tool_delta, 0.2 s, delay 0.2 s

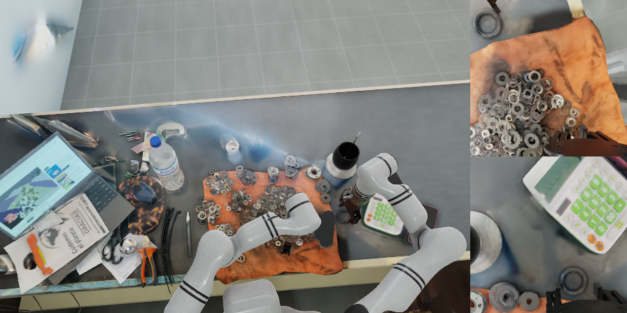R 338 1091 371, 0 100 0, 29 0 -96, 55. L 133 1099 270, -1 100 1, -24 1 -97, 21. Camera 1128, -2 88 47, 100 2 0

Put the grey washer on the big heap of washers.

R500500500500500500501 L506499511498500495501
